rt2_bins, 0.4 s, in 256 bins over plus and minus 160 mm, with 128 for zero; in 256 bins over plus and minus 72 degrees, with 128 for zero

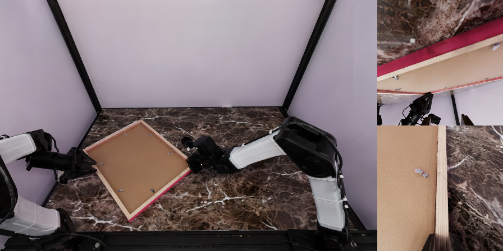R 323 18 25, 56 53 -64, 69 -72 1, 14. L 238 387 98, 33 -60 -73, 93 36 12, 29. Camera -177 16 671, 75 1 -66, 0 -100 -1

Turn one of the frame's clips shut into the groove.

0 125 137 126 129 128 128 255 144 144 120 150 139 138 191
